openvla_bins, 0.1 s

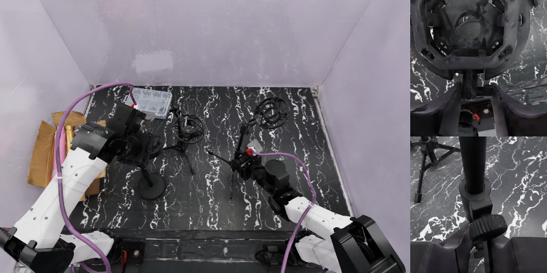R 113 85 866, -60 -53 60, 79 -52 33, 13. L -200 74 731, 9 13 99, 97 22 -11, 36. Camera 899, 1 -53 -85

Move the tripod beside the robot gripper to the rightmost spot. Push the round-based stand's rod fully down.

138 131 128 128 126 121 0 128 132 133 128 128 128 0
